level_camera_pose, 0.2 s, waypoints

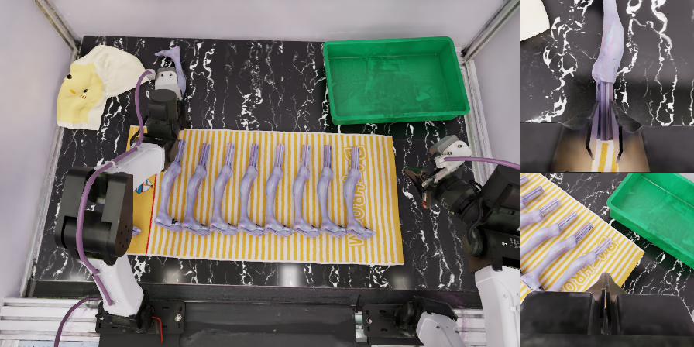R 315 710 235, -48 44 76, 81 -10 57, 0. L -218 879 463, -7 54 84, 100 -1 9, 16. Camera 911, 1 95 31, 100 -1 0
R579677309452544576581490557000 L445720366493554584600499509016

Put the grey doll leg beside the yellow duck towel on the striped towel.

L445714366493551586600498509000
